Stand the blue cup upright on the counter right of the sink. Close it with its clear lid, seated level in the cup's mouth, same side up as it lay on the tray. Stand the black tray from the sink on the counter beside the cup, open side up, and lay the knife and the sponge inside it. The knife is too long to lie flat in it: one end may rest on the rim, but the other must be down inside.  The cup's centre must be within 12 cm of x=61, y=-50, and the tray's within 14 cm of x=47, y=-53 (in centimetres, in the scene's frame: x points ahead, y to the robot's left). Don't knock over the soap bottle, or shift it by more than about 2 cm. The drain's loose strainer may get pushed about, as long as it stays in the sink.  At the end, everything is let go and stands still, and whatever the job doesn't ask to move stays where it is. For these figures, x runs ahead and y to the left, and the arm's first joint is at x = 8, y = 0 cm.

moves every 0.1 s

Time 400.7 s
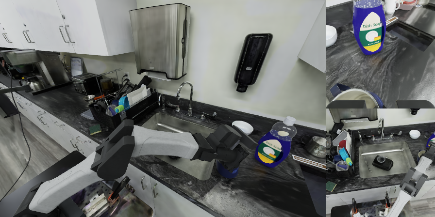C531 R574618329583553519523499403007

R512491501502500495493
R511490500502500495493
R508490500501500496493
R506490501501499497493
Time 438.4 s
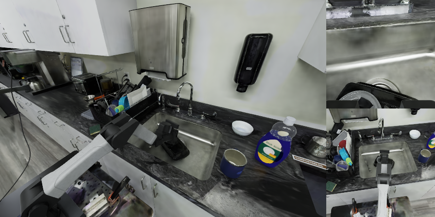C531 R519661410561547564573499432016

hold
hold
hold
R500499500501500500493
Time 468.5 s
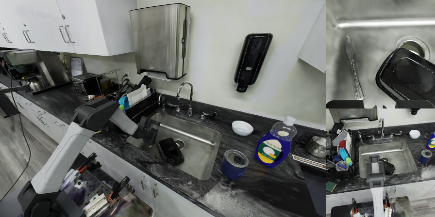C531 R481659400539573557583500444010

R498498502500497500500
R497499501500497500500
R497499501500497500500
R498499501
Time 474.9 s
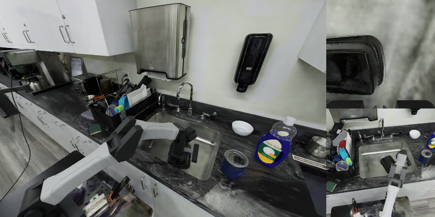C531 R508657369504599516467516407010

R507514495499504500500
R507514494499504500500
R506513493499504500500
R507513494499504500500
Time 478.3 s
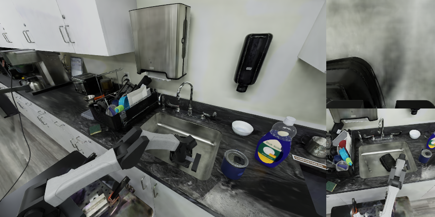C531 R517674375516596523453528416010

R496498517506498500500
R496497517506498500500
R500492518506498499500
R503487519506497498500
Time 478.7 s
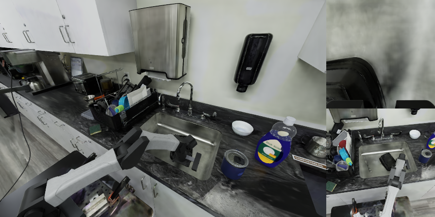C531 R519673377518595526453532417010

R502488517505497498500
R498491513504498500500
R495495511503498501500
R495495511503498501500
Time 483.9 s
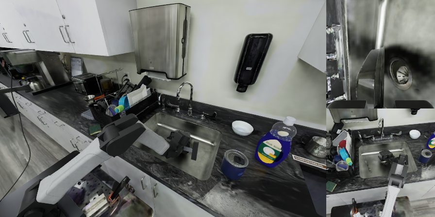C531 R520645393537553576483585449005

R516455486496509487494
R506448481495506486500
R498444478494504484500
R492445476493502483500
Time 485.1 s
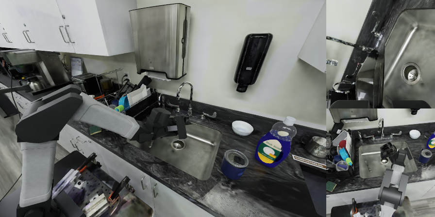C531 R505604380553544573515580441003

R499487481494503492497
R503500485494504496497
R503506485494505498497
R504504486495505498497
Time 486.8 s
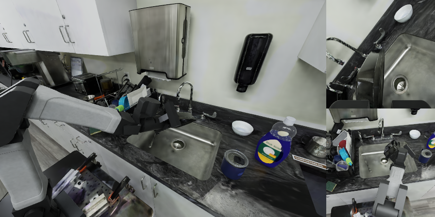C531 R503591369565541564531563429003

R501481469481502479497
R501485469480502480497
R501485469479502481497
R501486471478503481497
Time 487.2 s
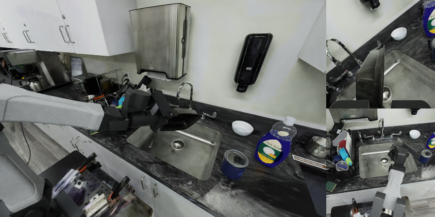C531 R503583360574537556541541419003

R502486472478503482497
R504489472477504483497
R503492473476504484497
R503495475475505486497
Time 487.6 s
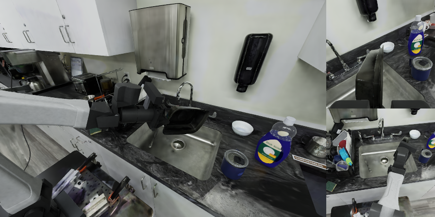C531 R504576351583532545542515411003

R502497477474505487497
R504498478474506487497
R505497478474507488497
R505499478474508489497
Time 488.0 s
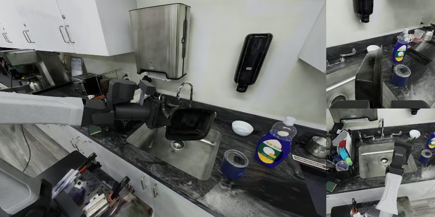C531 R506573344590530532537488408003

R505499478474509489497
R506499478474509489497
R506500478473509490497
R507503478473510491497
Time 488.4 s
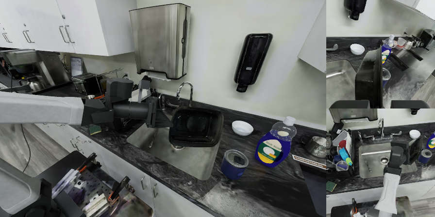C531 R508569338595524518526462411003

R508505479472510492497
R510511480471510494497
R512518481470510497497
R514524482469510499497
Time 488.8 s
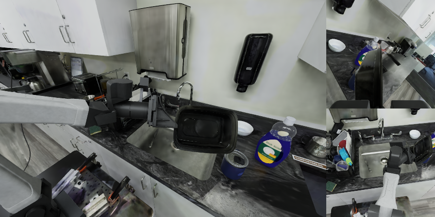C531 R511566331599515503511440421003

R515524482469510500497
R519525481469511501497
R522527480468511502497
R528530480468512505497
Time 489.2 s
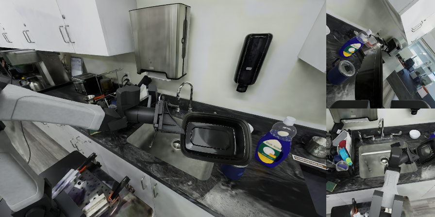C531 R517570327599510490502421439003

R533530480469513506497
R538525483471513506497
R541519485474512505497
R529511490481508504497
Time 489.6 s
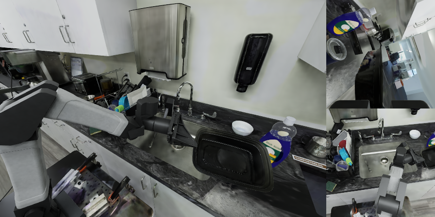C531 R527578320596512475501407463003

R529514490482508504497
R533517491481509504497
R530517494484507504497
R527527491483508506497
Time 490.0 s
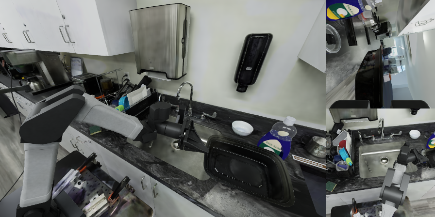C531 R536582317593510466502402478003

R528530491483508505497
R530531493484507504497
R526540493485506505497
R522545494487505505497
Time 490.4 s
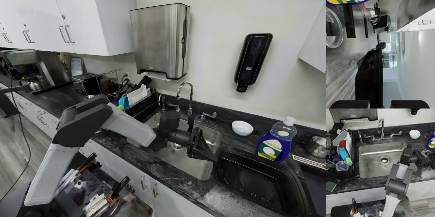C531 R543590314591506458502400491003

R519543496490504505497
R515546497493503504497
R512544498496502502497
R510542499497501502497
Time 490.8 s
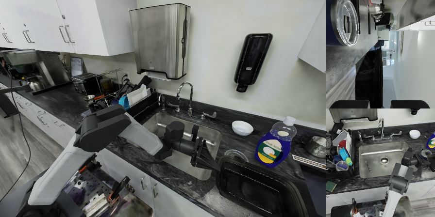C531 R547601313590505456505400497003

R507533500498501502497
R507530500
R507526501
R507527500
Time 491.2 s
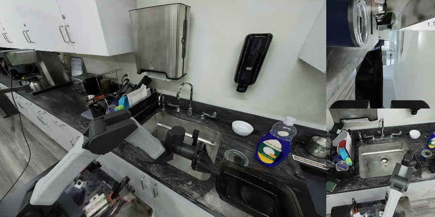C531 R548606313589505456505400498003

R506528499
R505527499
R505525499
R505524500
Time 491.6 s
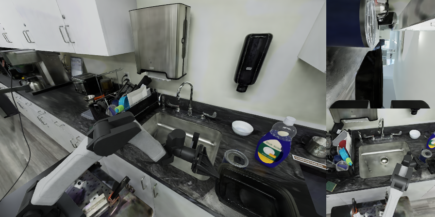C531 R548610313589506455505400498003

R505524500
R505524500
R505522499
R504518499
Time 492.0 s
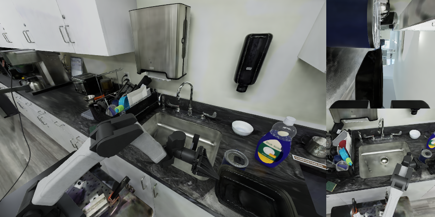C531 R548613313589506455505400498003

R504516499
R504515500
R504515500
R504515500
R502514500
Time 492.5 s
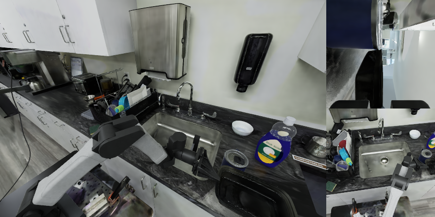C531 R549615313589506455506400498003

R501510500
R501503500
R501499501
R501498501
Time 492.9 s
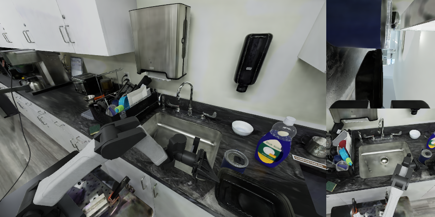C531 R549617312589506455506400499003

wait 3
R500503501
R500506500
R500507500
R500510500
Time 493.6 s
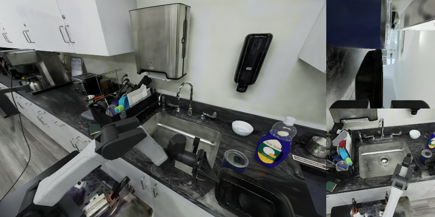C531 R549618312589506455506400499003

R500511500
R501510501
R500510500
R500509500
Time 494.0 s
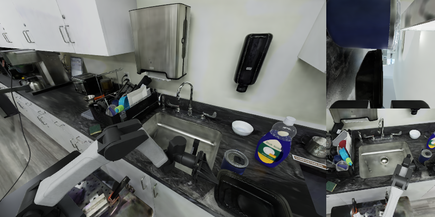C531 R549620312589506455506400499003

R500509500
R500509500
R500510500
R500509500
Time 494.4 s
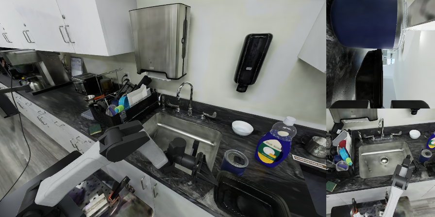C531 R549623312589506455506400499003

R500510500
R500510500
R500509500
R500510500499499501497
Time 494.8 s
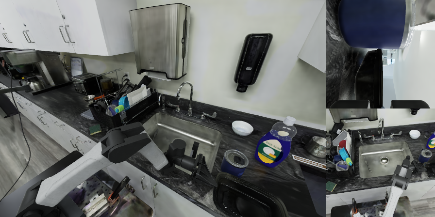C531 R549625312589506455506400499003

R500510500
R500509500
R500510500
R500511500
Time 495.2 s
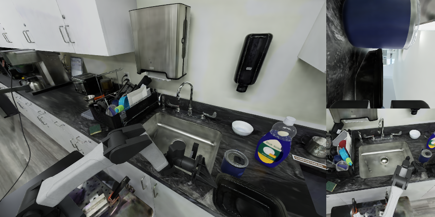C531 R549627312589505455505400499003

R500512500
R499514500
R499515499
R498514499
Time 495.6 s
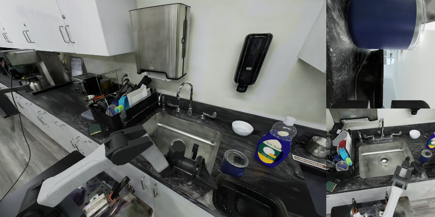C531 R549629312589505455505400499003

R498515499
R498515499
R498517499
R497520499
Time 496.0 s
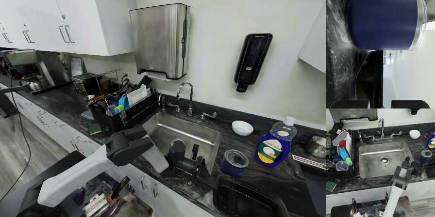C531 R550629313589503455503400499003

R496523499499500503497
R496524498499500503497
R500500500500500500497
R500500500
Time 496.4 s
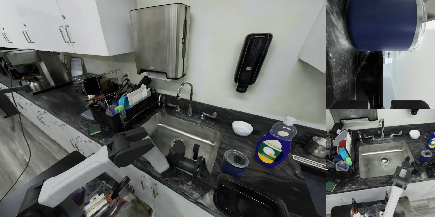C531 R550629313589502454501400499003

hold
hold
R500502500500500500521
R500502500500500500521
R500502500500500500517
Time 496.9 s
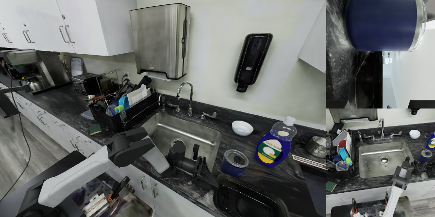C531 R550629313589502454501400499025

hold
hold
hold
hold
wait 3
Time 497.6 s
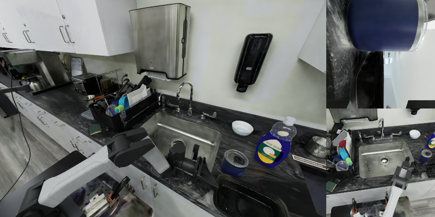C531 R550629313589502454501400499024

hold
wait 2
R494490505501500498500
R488481509502500497500
R481468512503497501500
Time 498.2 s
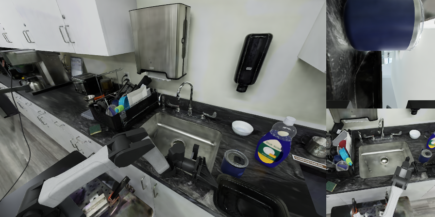C531 R549630312589502454502400499024

R476455514503495505500
R473435519506491507500
R472423522509487507500
R468434523511486507500
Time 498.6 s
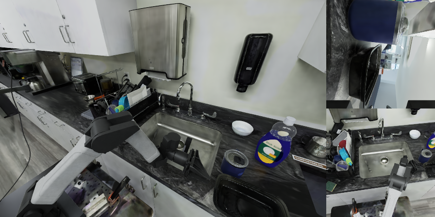C531 R540616315590517461519402501024

R464453523512485507500
R464473522510487507500
R460486521509487509500
R458489521509487509500
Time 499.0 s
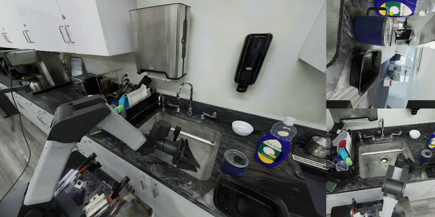C531 R529609321591530473531405498024

R455486521509487508500
R455483522510487508500
R453484521510487509500
R453486521510488509500
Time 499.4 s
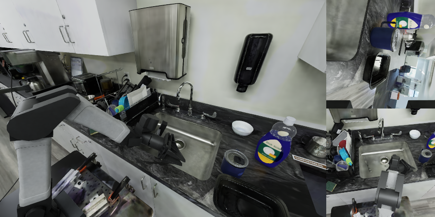C531 R516606326589543486543410498024

R452488520510488509500
R452490520510488510500
R451491519510488510500
R451492519510488510500
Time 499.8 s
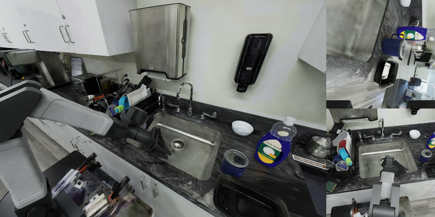C531 R502603332584554498554416499024

R450493519510489510500
R449495518509489511500
R462497512508492508500
R463498512508492508500
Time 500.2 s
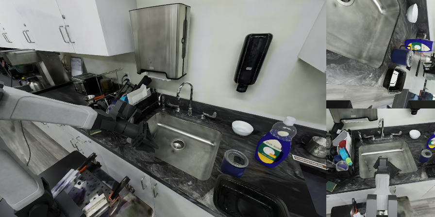C531 R490600337577562510563422500024

R458500512506492510500
R450500515506490511500
R462498513507492508500
R463498513508493507504
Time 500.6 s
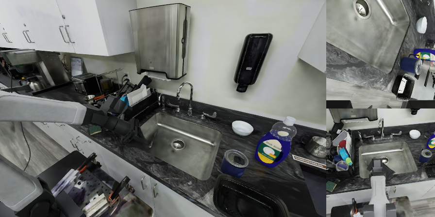C531 R479600342570569519570429503024

R458500512506493509500
R451500516506491511500
R463498513507493508500
R465496515508494507500
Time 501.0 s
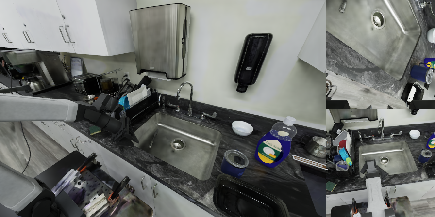C531 R468601346561575525576436508027

R461495516507493508500
R454495520507492509500
R466492517508494507500
R467490519510495506509
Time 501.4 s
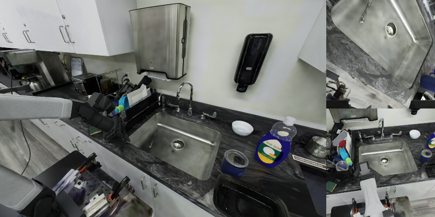C531 R456603351552580530581443513030

R464489520509495507509
R457491523509493509500
R467490519508495507500
R467493518508496507505
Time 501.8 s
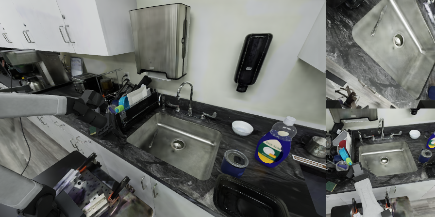C531 R446603357544582537584448516038

R463494519507495508505
R456496522506494509500
R466497517505495508500
R466500516504496508505
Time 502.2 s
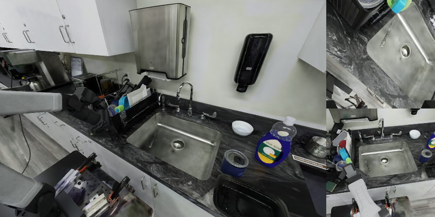C531 R436602364536583543586453519043

R464501516503495508505
R456501521504493510500
R466500515504495508500
R466499515504496508505
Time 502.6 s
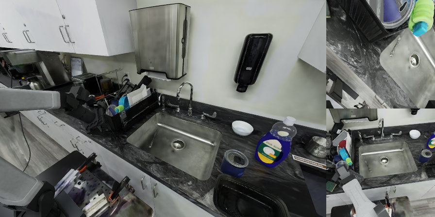C531 R426604369527584547588458524048

R463499518504495509505
R456499523504493510500
R465499517504495508500
R464499516504495508506
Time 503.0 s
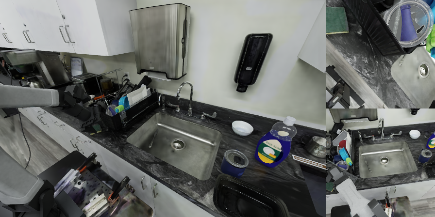C531 R415605375518585550589464528053

R462499517504495509506
R456499522504493510500
R465498516503494508500
R464498515503494508505
